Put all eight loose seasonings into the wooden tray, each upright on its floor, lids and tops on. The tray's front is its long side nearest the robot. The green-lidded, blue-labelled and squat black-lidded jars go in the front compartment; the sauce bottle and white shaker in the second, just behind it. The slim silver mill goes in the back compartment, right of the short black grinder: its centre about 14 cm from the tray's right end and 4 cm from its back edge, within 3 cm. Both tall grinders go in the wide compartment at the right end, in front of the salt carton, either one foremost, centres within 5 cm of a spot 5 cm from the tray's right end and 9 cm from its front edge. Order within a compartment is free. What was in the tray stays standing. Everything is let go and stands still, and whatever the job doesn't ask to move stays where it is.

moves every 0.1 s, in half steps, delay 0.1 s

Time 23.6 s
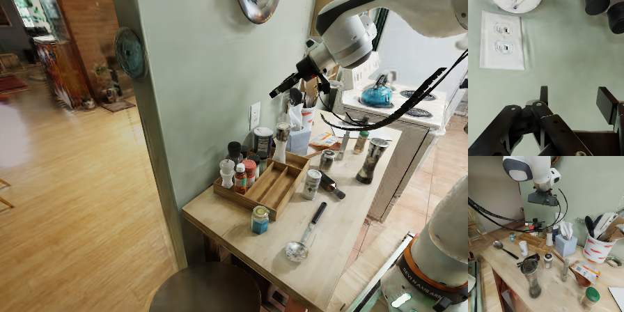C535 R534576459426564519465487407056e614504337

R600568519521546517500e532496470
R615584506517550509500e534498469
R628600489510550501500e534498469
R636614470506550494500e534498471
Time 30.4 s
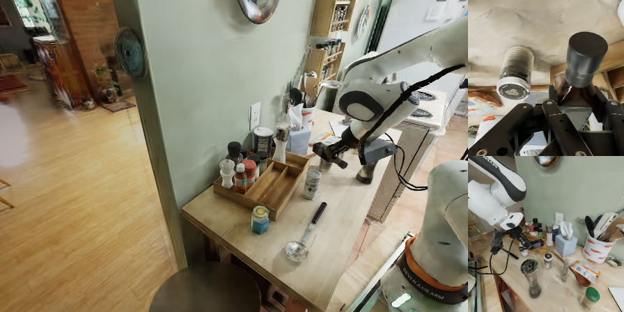C535 R589625428481587545409502458039e637507337

R498484502
R498488502
R500494502
hold
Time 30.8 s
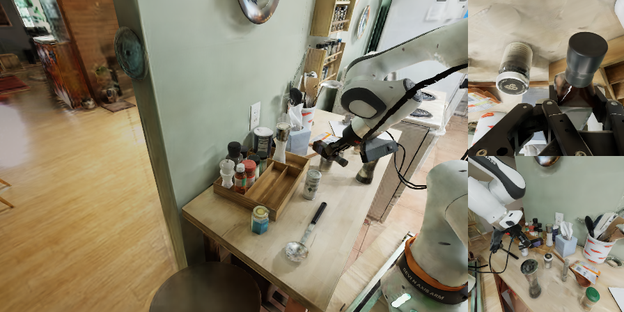C535 R589622428479587546410501457039e640508337

hold
R498504498
R498506498
R500506498
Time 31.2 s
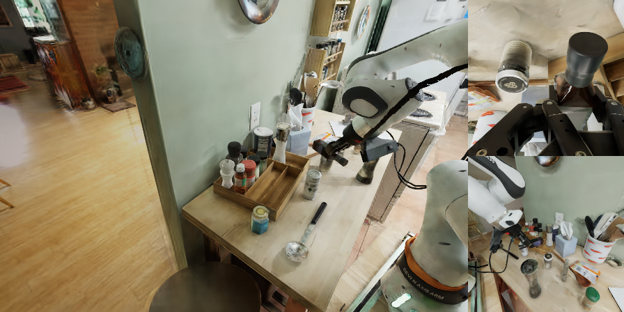C535 R588622428478586546410500457039e641508337

R502506500
R502504500
R502504500
hold
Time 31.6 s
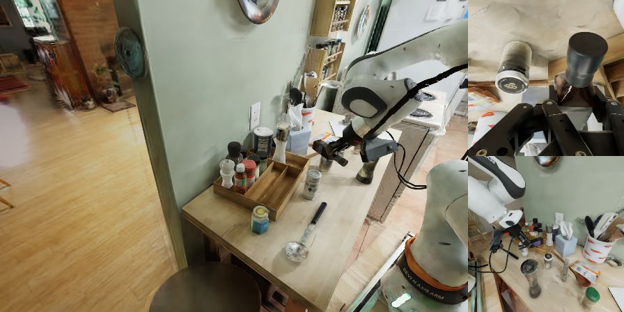C535 R588622428479586546409500458039e641508337

hold
hold
hold
hold
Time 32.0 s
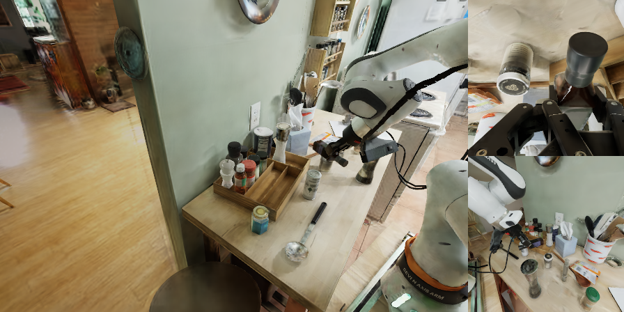C535 R589623428480587545409501458039e640508337

hold
R496498500500502502490e502500498
R496498500500504504490e502500498
R494500502500506506490e502500498
R492500503499508510490e500500498
R490502505499512514490e500500498
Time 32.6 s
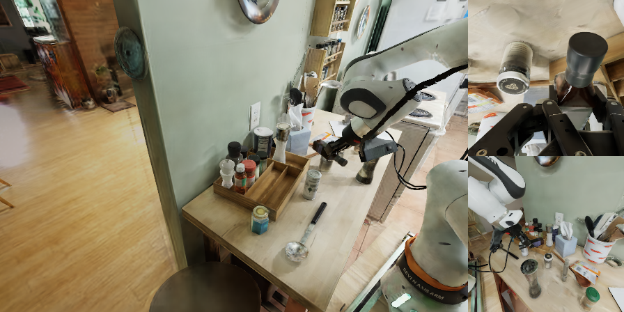C535 R588622429480586546408500460039e640508337

R486500507499516516490e498500496
R487500509497522520490e498498496
R485500511498524522490e496498494
R485500513498526526490e493498492
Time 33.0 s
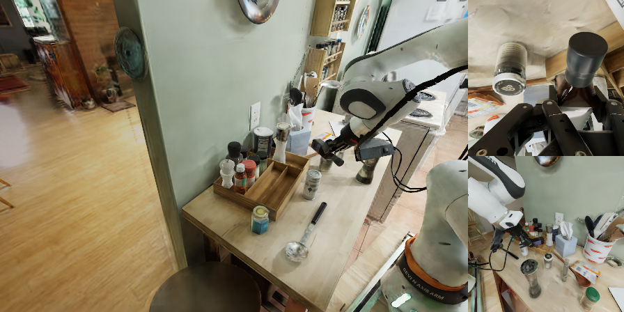C535 R586622430477585547406492468039e640508337

R483502515496528528490e491496493
R483502515494532530490e489496493
R481502515492534533490e487496493
R477500516492536535490e487496493
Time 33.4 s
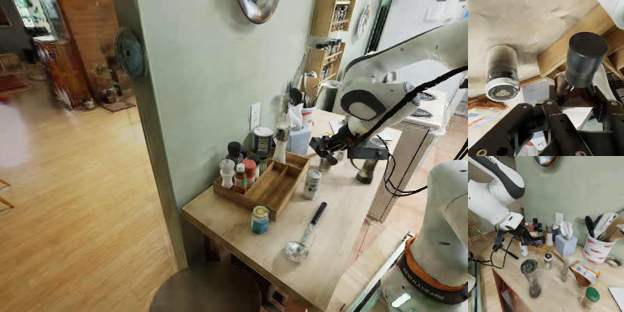C535 R583622431472583549404478482039e639507336

R475500514491538537490e485494491
R473500514489540539490e485494491
R471502512487540541490e483494493
R471500514485540543490e485496493
